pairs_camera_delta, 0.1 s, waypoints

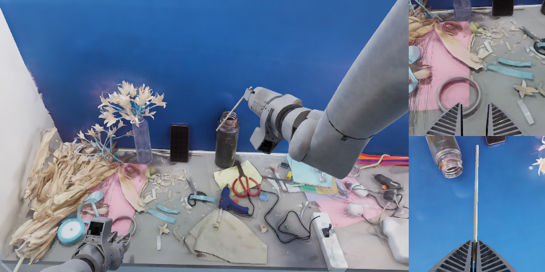R 126 -119 763, -20 -38 90, -91 -26 -31, 3. L -250 302 826, 5 6 100, 99 11 -5, 32. Camera 876, 3 -75 -66

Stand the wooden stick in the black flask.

R: position x=+7 y=-17 z=+7 rotation rx=+4.7 ry=+5.1 rz=-10.1 grip=-3 | L: position x=+0 y=+0 z=+0 rotation rx=+0.0 ry=+0.0 rz=+0.0 grip=+1
